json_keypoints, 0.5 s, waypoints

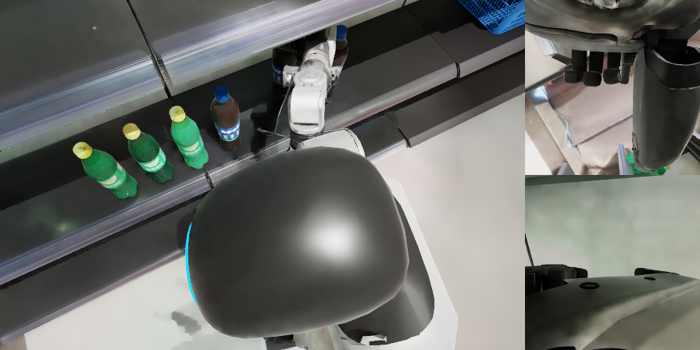R -16 -529 286, 49 -87 0, -87 -49 -2, 62, tips -47 64 198, -47 142 205, -40 77 130, -64 82 125, -80 90 121. L 310 195 156, 84 -52 -15, 54 81 24, 104, tips 6 43 197, 11 170 209, 21 89 128, 40 92 130, 61 100 128. Camera 114 28 785, -6 -38 -92, -99 14 0
{"right": {"points": [-75.3, -425.1, 286.0, 19.4, -509.3, 286.2, -51.6, -549.6, 284.8], "thumb": [-46.5, 63.8, 197.7], "index": [-46.6, 141.9, 205.2], "middle": [-39.8, 76.9, 129.6], "ring": [-63.9, 81.9, 124.5], "little": [-80.4, 89.7, 121.1]}, "left": {"points": [208.4, 256.8, 174.5, 342.9, 244.9, 171.3, 276.2, 144.7, 141.5], "thumb": [5.6, 43.5, 197.1], "index": [10.7, 169.7, 208.8], "middle": [21.1, 89.2, 127.5], "ring": [39.8, 91.9, 129.5], "little": [61.0, 99.7, 128.4]}}

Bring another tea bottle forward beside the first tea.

{"right": {"points": [-58.1, -418.0, 278.3, 15.2, -522.7, 275.6, -70.0, -545.2, 274.0], "thumb": [-46.4, 64.4, 197.6], "index": [-46.6, 141.3, 205.1]}, "left": {"points": [208.5, 256.8, 174.6, 343.0, 244.9, 171.4, 276.3, 144.7, 141.6]}}
